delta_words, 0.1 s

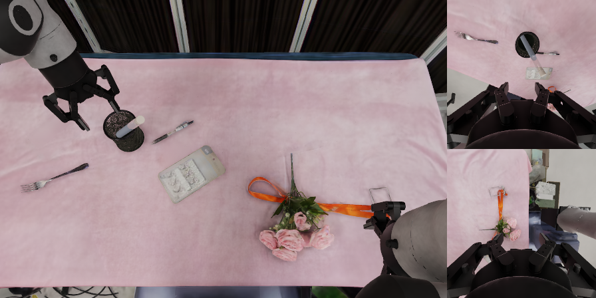R 237 542 25, 2 100 -2, -4 -2 -100, 85. L -277 596 312, 22 92 -32, 83 0 56, 62. Camera 846, -2 93 37, 100 2 0

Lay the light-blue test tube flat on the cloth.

L right 2 down 16 away 27 tipnear 3 ccw 14 tipright 3 close 1
